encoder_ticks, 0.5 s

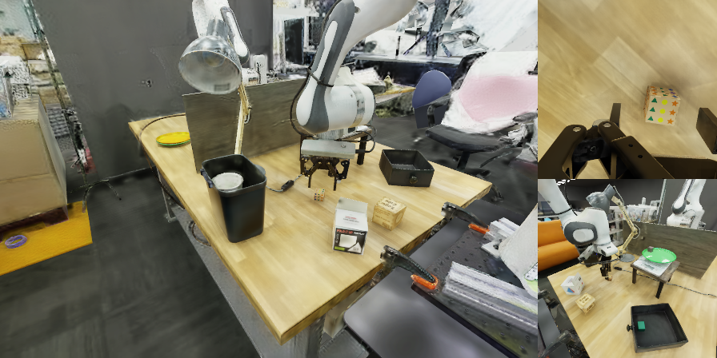R joints 21 34 -14 -133 28 164 33, 498 23 50, 0 0 -100, 79 62 0, 71. Camera 28 568 479, 70 -51 -50, -59 -80 -2
2285,2430,1892,539,2365,3912,2423,71

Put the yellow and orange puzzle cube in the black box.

2289,2436,1889,549,2361,3905,2444,72
